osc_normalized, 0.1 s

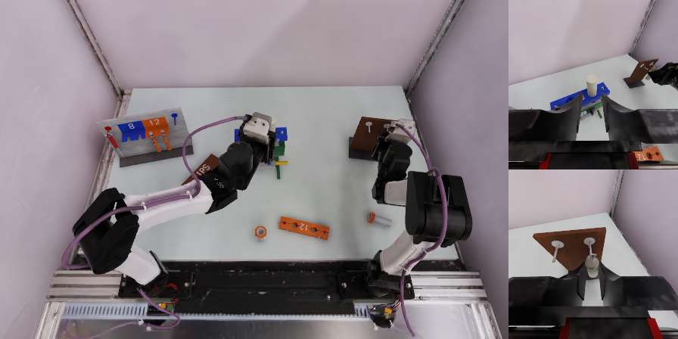R 425 -383 122, 95 -25 -16, -25 -97 0, 24. L 349 -4 261, 92 -39 -5, -39 -92 0, 38. Camera -179 16 960, 51 2 -86, 1 -100 -1

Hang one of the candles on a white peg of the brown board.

[0.013, -0.001, -0.005, 0.000, 0.000, 0.000, 1.00, 0.000, 0.000, 0.000, 0.000, 0.000, 0.000, 0.09]
